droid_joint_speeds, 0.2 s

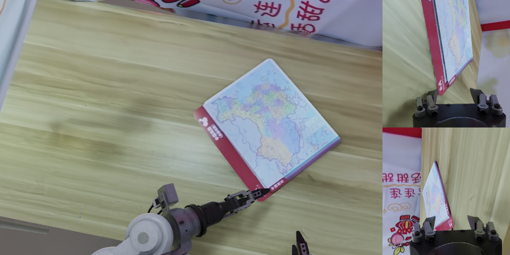R joints -146 29 34 136 129 26 -26, 248 -229 62, 87 24 -44, -42 -11 -90, 65. L joints 72 -71 7 -119 -99 14 -36, 339 -135 34, 50 -75 -44, 25 -36 90, 65. Camera 175 -6 1110, 26 5 -96, 19 -98 0

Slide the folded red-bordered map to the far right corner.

[0.00, 0.00, 0.00, 0.00, 0.00, 0.00, 0.00, 0.28, -0.15, -0.09, 0.01, 0.12, -0.06, 0.06, -0.06, 0.27]
